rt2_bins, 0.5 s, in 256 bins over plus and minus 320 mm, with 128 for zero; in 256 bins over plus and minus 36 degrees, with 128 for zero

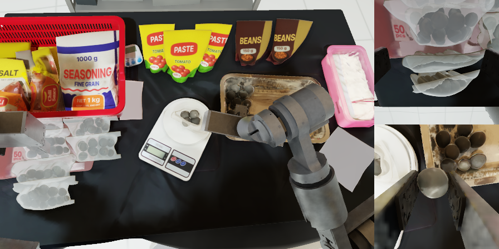R 510 -85 108, 33 -6 -94, -26 -97 -2, 27. L 481 419 135, 1 0 -100, -1 -100 0, 94. Camera 285 101 784, 34 -10 -94, -9 -99 8

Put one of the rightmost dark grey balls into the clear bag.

0 125 161 127 128 121 113 187 128 128 128 128 128 128 0
